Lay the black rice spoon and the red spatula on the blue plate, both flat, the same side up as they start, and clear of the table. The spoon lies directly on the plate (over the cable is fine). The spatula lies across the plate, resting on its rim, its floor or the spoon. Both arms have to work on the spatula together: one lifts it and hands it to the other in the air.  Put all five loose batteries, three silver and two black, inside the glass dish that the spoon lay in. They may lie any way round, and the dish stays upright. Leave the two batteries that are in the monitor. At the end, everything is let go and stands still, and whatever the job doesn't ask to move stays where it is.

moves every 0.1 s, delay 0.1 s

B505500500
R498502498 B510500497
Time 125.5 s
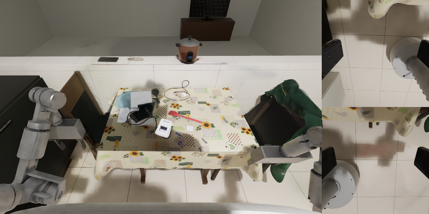C543 R613673332503597525600498499094e626655267 L394670350500600496600500500094e388641297 E500543

R498502498 B515500495
R499501498 B518500494
B519501494
B519501493
B519501493
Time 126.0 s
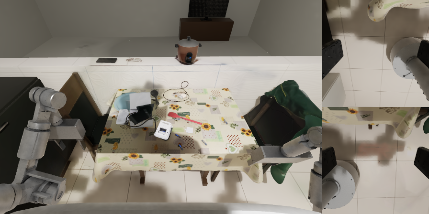C543 R610671337503597525600498499094e623653271 L391667356500600496600500500094e385639302 E500543

B519501493
B519501493
B519501493
B519501493
B519501493
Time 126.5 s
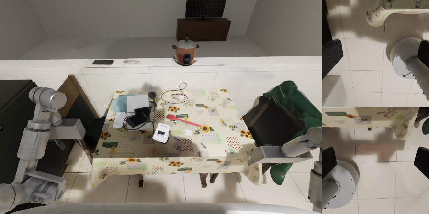C543 R610668334503597525600498498094e623651269 L392665354500600496600500499094e385637301 E500543

B519501493
B519501493
B519501493
B519501492
B519501493
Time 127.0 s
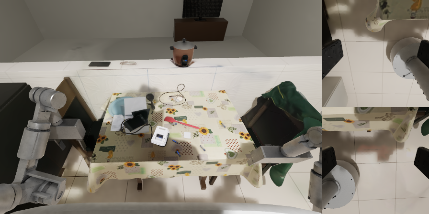C543 R613668337502597525600498500094e627650272 L394664353500600496600500501094e389636299 E500543

B519500493
B519500493
B519500493
B519500492
B519500493
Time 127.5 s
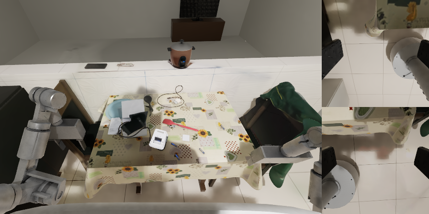C543 R611669335503597525600498498094e624651270 L393665355500600496600500500094e386637301 E500543

B519500493
B520500493
B520499493
B520499493
B519499493
